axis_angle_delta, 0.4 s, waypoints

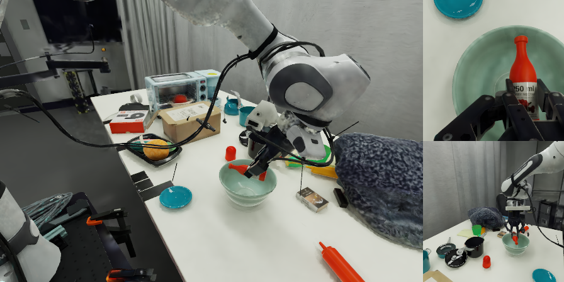R 558 -89 106, -25 43 -87, 87 50 0, 29. Camera 212 -412 470, 47 72 -50, 84 -55 0

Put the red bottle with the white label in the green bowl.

position: 1.1 -0.4 -4.6; rotation: -0.01 -0.97 -0.24 1.4; gripper: 0.0
